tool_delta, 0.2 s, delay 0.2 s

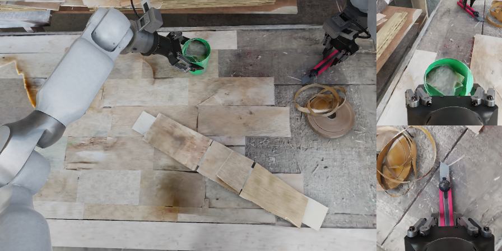R 349 844 490, 0 100 -1, -58 1 82, 29. L -32 811 501, 67 72 16, 23 0 -97, 77. Camera 857, -7 94 33, 100 8 0

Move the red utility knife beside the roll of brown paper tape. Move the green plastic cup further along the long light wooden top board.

R502502483500500499480 L510500487500499500481
